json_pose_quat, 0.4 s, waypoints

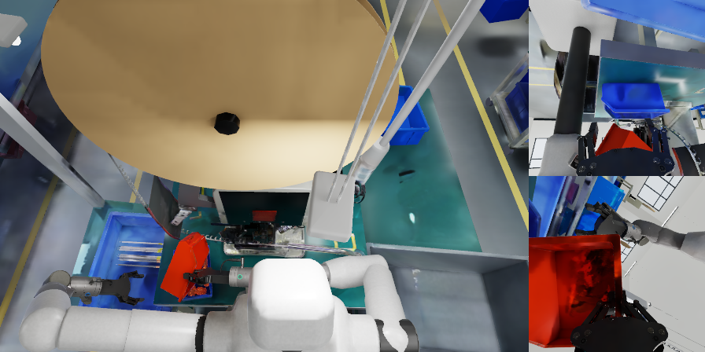R 172 300 519, 6 99 -11, -53 13 84, 7. L 153 485 385, 11 -69 -72, 97 22 -6, 72. Camera -36 45 1550, 47 2 -88, 2 -100 -1
{"right": {"position": [0.172, 0.300, 0.519], "rotation": [0.206, -0.187, 0.722, 0.633], "gripper": 0.007}, "left": {"position": [0.153, 0.485, 0.385], "rotation": [0.275, 0.569, 0.732, -0.256], "gripper": 0.072}}

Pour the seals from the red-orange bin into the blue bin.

{"right": {"position": [0.195, 0.283, 0.523], "rotation": [0.108, -0.032, 0.795, 0.596], "gripper": 0.000}}
